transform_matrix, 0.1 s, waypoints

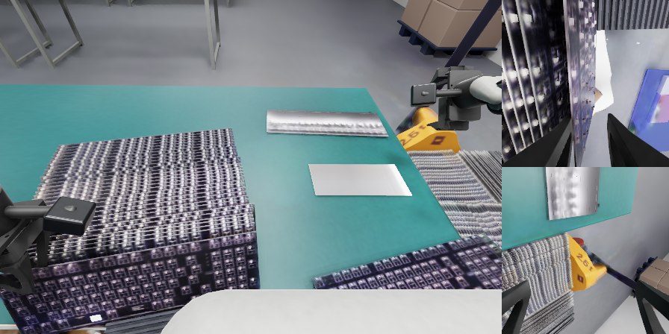R 586 -383 158, 71 0 -71, 71 0 71, 89. L 191 354 134, -27 -7 -96, -94 -17 28, 27. Base. Camera 65 60 481, 70 -1 -72, 0 -100 1
right matrix: 0.000 0.706 0.708 0.586 1.000 0.001 -0.002 -0.383 -0.002 0.708 -0.706 0.158; gripper: 0.089
left matrix: 0.185 -0.945 -0.271 0.191 -0.982 -0.171 -0.075 0.354 0.024 0.280 -0.960 0.134; gripper: 0.027
base: 0.000 0.000 0.000

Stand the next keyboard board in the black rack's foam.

right matrix: 0.013 0.707 0.707 0.586 1.000 -0.006 -0.011 -0.382 -0.003 0.707 -0.707 0.158; gripper: 0.090
left matrix: 0.179 -0.946 -0.271 0.197 -0.984 -0.169 -0.062 0.356 0.013 0.278 -0.961 0.147; gripper: 0.029
